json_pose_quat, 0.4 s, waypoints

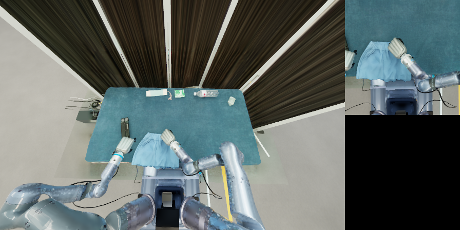R 342 26 66, -1 2 -100, 60 80 1, 21, tips -16 96 114, -31 117 137, -33 76 90, -45 76 72, -61 78 61. L 270 284 86, -4 -10 -99, 96 -27 -1, 50, tips -4 88 124, 11 132 141, 18 76 89, 32 78 74, 50 79 67. Camera 227 -7 858, 36 1 -93, 3 -100 0
{"right": {"position": [0.342, 0.026, 0.066], "rotation": [0.008, -0.313, -0.950, -0.006], "gripper": 0.021, "thumb": [-0.016, 0.096, 0.114], "index": [-0.031, 0.117, 0.137], "middle": [-0.033, 0.076, 0.090], "ring": [-0.045, 0.076, 0.072], "little": [-0.061, 0.078, 0.061]}, "left": {"position": [0.270, 0.284, 0.086], "rotation": [0.029, 0.795, 0.605, -0.048], "gripper": 0.050, "thumb": [-0.004, 0.088, 0.124], "index": [0.011, 0.132, 0.141], "middle": [0.018, 0.076, 0.089], "ring": [0.032, 0.078, 0.074], "little": [0.050, 0.079, 0.067]}}

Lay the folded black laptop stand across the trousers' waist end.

{"right": {"position": [0.347, -0.020, 0.071], "rotation": [0.019, -0.370, -0.929, -0.017], "gripper": 0.043, "thumb": [-0.017, 0.094, 0.118], "index": [-0.032, 0.123, 0.139]}, "left": {"position": [0.301, 0.302, 0.091], "rotation": [0.067, 0.654, 0.751, -0.069], "gripper": 0.073, "thumb": [-0.003, 0.085, 0.128], "index": [0.011, 0.139, 0.141]}}
